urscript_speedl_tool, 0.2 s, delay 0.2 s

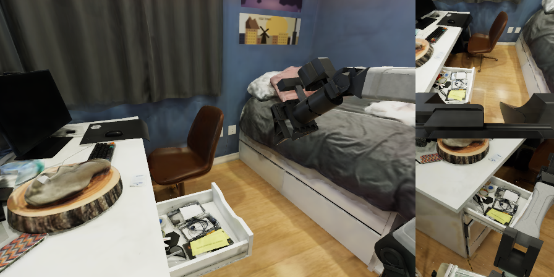R 237 249 572, -33 66 68, 90 0 44, 73. Camera 497, -1 39 92, 100 2 0

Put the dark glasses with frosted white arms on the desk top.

speedl(in_tool([-0.025, -0.202, 0.290, 0.78, -0.09, -0.56]), a=5)
rq_move(3)
